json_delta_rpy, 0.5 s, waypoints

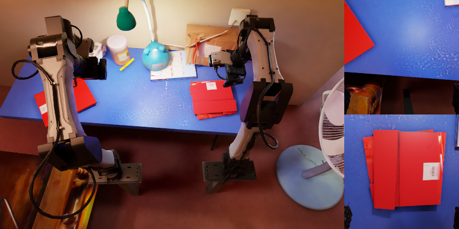R 330 -214 218, 8 27 -96, 100 2 8, 93. L 274 271 309, 43 -2 -90, -1 -100 2, 94. Camera -197 2 884, 47 -1 -88, -2 -100 0

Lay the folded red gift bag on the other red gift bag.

{"right": {"position": {"x": -5.4, "y": 2.6, "z": -7.3}, "rotation": {"roll": 0.7, "pitch": 2.6, "yaw": 0.6}, "grip": 1.00}, "left": {"position": {"x": -0.1, "y": -0.1, "z": 0.1}}}
